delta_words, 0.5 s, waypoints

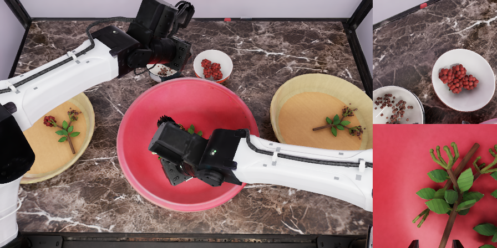R -29 635 204, -32 90 29, 85 14 51, 30. L -12 548 475, 43 69 58, 84 -7 -55, 37. Camera 706, -1 90 44, 100 1 0

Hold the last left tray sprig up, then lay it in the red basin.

R right 58 up 117 away 32 tipaway 14 ccw 3 tipleft 4 open 1 L left 173 down 18 near 115 tipnear 22 ccw 33 tipleft 5 close 7
